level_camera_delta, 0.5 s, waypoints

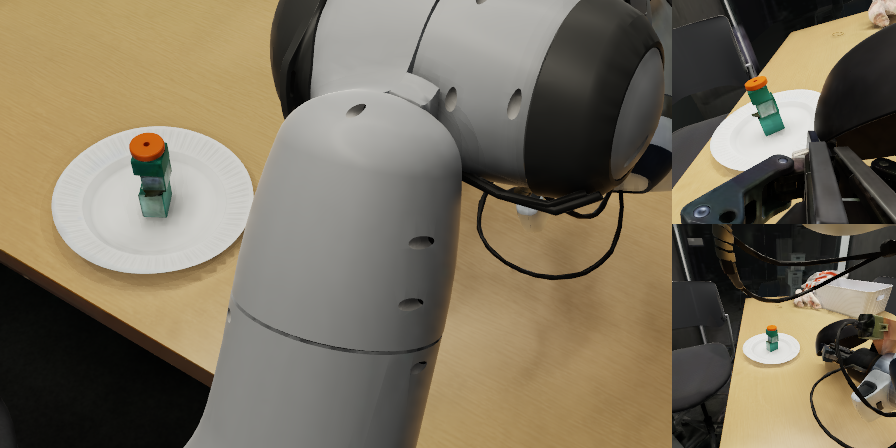R 31 741 746, -95 19 26, 31 34 89, 4. Camera 856, 0 77 64, 100 0 0

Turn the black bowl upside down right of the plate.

R492522505496498520496
